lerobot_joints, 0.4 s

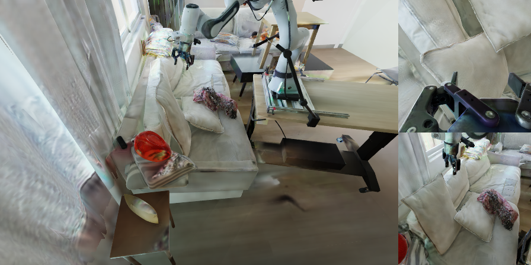R joints -36 42 61 -100 -49 129 -32, 689 175 573, 25 2 -97, -93 27 -24, 82. Camera 385 1268 1098, 12 -70 -71, -99 -17 0
{"j1.pos": -36.1, "j2.pos": 41.6, "j3.pos": 61.1, "j4.pos": -99.9, "j5.pos": -49.4, "j6.pos": 128.6, "j7.pos": -32.5, "grip.pos": 94}

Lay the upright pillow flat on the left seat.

{"j1.pos": -26.4, "j2.pos": 47.6, "j3.pos": 59.5, "j4.pos": -88.0, "j5.pos": -53.5, "j6.pos": 124.6, "j7.pos": -44.7, "grip.pos": 93}
